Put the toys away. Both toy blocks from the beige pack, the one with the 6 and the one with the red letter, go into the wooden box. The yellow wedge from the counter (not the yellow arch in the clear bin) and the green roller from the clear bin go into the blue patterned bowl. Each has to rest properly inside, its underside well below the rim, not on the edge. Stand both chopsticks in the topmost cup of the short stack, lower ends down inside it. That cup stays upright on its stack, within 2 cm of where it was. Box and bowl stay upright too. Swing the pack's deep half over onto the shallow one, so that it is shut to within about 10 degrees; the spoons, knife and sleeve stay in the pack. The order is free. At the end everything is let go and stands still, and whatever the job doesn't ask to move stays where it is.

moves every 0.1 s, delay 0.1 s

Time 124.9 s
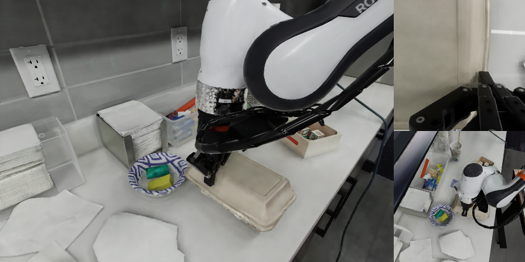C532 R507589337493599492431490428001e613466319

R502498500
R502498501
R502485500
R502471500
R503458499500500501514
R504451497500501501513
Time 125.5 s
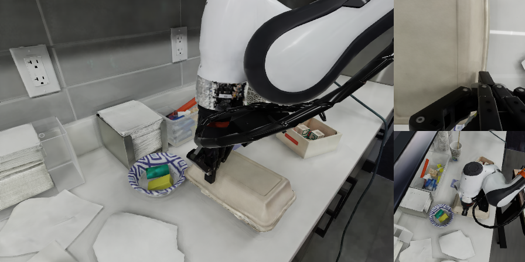C532 R507587337494600492431490428001e613466318

R506449494499501501530
R507450491499501501521
R507452490498501501538
R507453489498501501531
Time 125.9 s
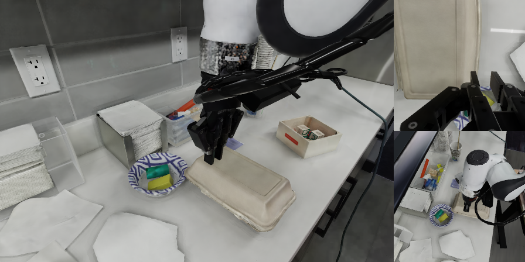C532 R508571336494600494431492428026e621462314

R507453489497501501540
R506453489497500501534
R505455489497500501540
R504457489497500501533
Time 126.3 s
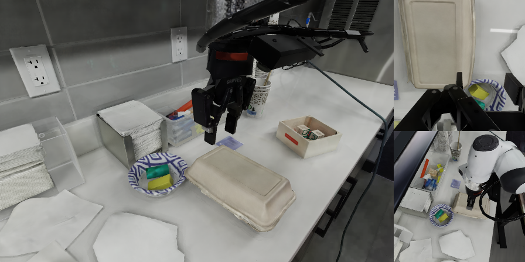C532 R511556335494600495431493428060e627459310

R501472491497500502524
R499485493497500502516
R498496494497500501507
R497501494496500501500
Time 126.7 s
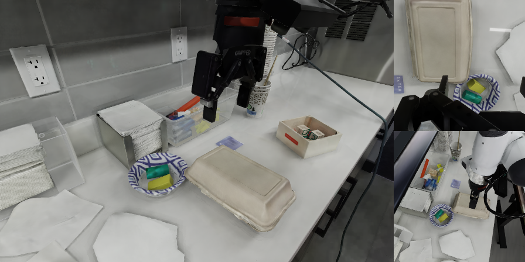C532 R512547334494600495431493428088e631458308

R496502495496500501500
R496502495496500501500
R496502496
R497502498
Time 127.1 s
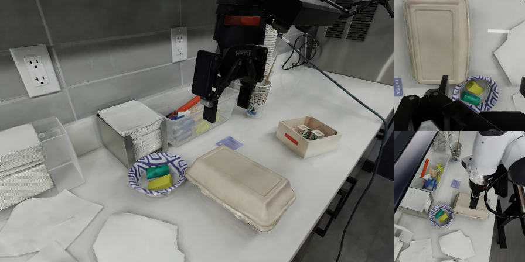C532 R512547332494600494430491429088e631458308

R497502500
R498502501
R498501502
R498500502
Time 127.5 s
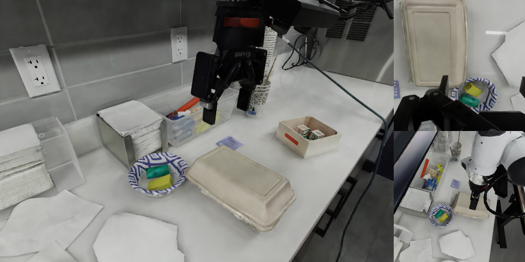C532 R512547332494599492430490429088e631458308

R498499502
R498499501
hold
hold
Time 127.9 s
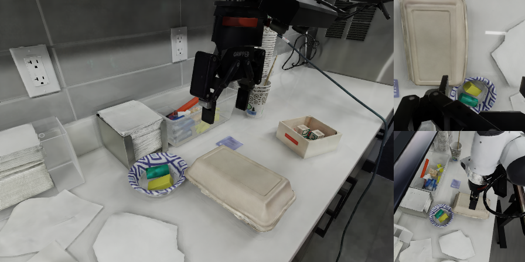C532 R512547332494599492431490428088e630458308

hold
hold
hold
hold
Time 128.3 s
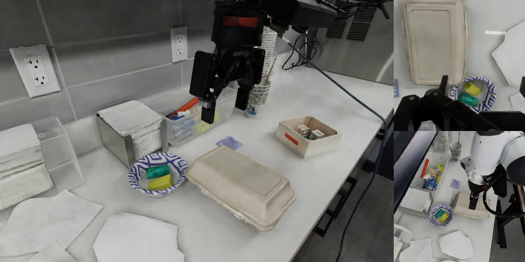C532 R511547332494599492431490428088e630458308

hold
hold
hold
hold
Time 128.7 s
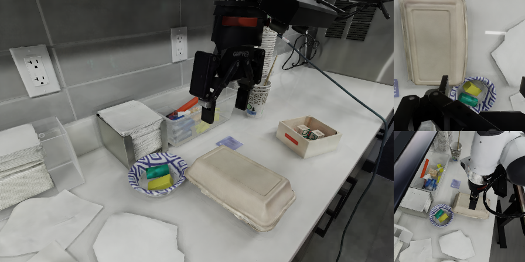C532 R511547332494599492431490428088e630458308

hold
hold
hold
hold
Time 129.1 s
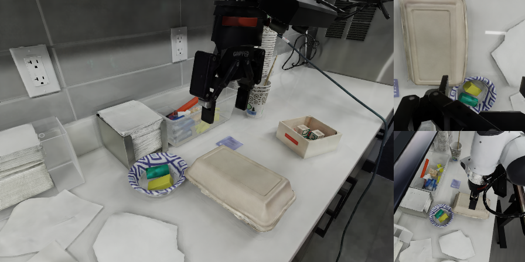C532 R511547332494599492431490428088e630458308

done
